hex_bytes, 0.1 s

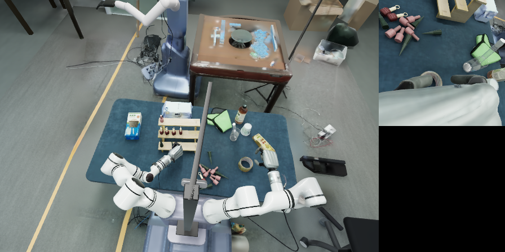R 423 1100 485, -52 75 41, 16 -39 91, 31, tips -3 99 123, -12 128 143, -19 82 91, -37 86 78, -52 84 64. L -86 1241 598, -31 68 67, 83 -16 54, 20, tips -30 95 114, -26 113 152, -7 83 92, 3 93 75, 22 92 73. Camera 1327, 2 84 54, 100 -2 0

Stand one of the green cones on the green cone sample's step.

800800800800800800B3280080080080080080080080080080080080080080080087D7EE8808559B280AFFF800800800800800800800800800800800800800800800
